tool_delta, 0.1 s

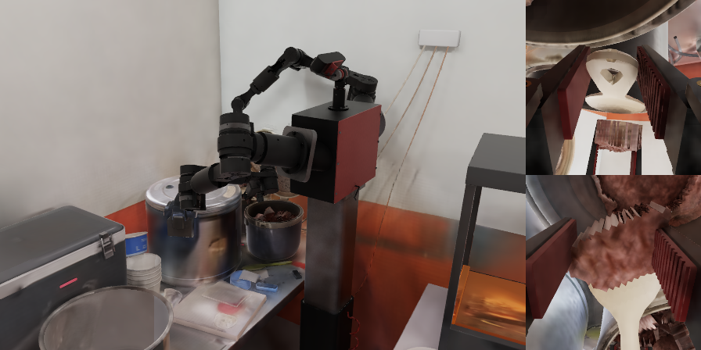R -108 780 2064, 1 100 -1, 97 -1 25, 46. L -47 817 1923, -18 66 73, -93 12 -34, 31. Camera 1045, 0 34 94, 100 0 0

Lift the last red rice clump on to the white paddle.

R499501500500501500501 L494501505500500500469
